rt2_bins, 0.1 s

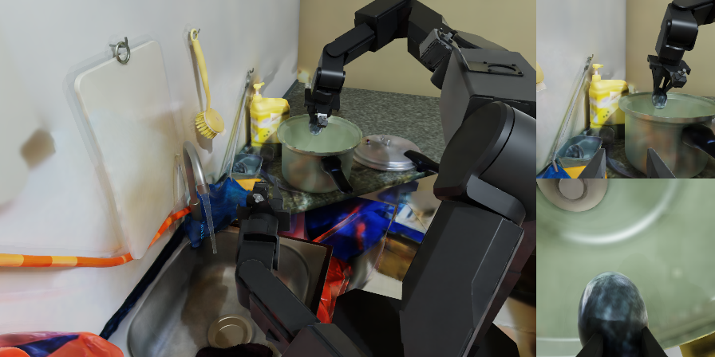R 344 -339 182, 23 -32 -92, 95 27 14, 20. L 359 81 219, 19 -95 25, -98 -19 1, 24. Camera 173 662 656, 25 -78 -57, -95 -31 0

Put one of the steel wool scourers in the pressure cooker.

0 128 128 114 131 130 127 237 128 128 128 128 128 128 192
